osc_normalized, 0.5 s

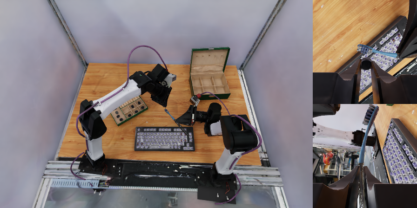R 250 -88 133, 5 100 -2, 18 -3 -98, 9. L 310 -12 189, 25 -44 -86, -51 -82 27, 15. Camera -146 -47 954, 50 9 -86, 13 -99 -3

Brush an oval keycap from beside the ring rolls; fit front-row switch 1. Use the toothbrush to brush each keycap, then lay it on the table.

[-0.004, 0.001, -0.005, -0.002, 0.011, 0.005, 1.00, 0.001, 0.003, -0.003, 0.001, 0.004, 0.005, 1.00]
